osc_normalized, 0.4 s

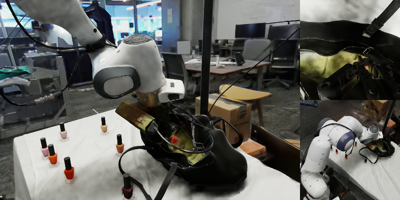R 686 17 90, 34 15 -93, -10 99 12, 17. Camera 319 -477 421, 51 80 -31, 84 -55 -4

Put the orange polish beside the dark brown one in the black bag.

[0.003, 0.004, 0.000, 0.006, 0.009, -0.001, 0.25]
